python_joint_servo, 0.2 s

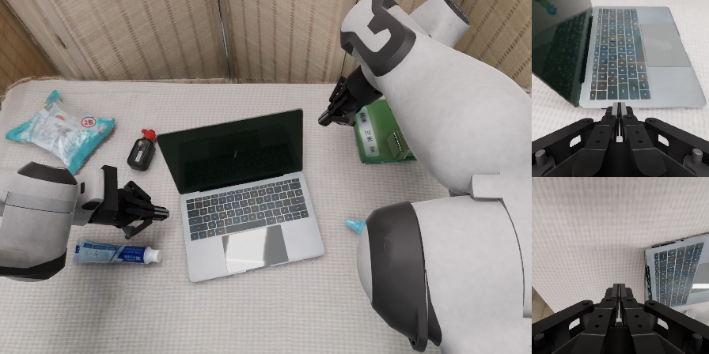R joints 20 37 -16 -92 46 114 21, 645 -58 141, -14 52 -84, -99 -12 9, 1. L joints 32 11 -10 -149 -66 132 107, 397 277 72, 21 -67 -71, -95 -32 2, 1. Camera 144 -18 886, 41 9 -91, 15 -99 -3
right.servo_j([0.343, 0.645, -0.274, -1.612, 0.810, 1.982, 0.368])
right.gripper.move(0.001)
left.servo_j([0.554, 0.199, -0.167, -2.606, -1.158, 2.299, 1.862])
left.gripper.move(0.001)

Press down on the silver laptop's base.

right.servo_j([0.387, 0.658, -0.302, -1.521, 0.701, 1.961, 0.435])
right.gripper.move(0.000)
left.servo_j([0.530, 0.161, -0.201, -2.695, -1.269, 2.344, 1.937])
left.gripper.move(0.000)
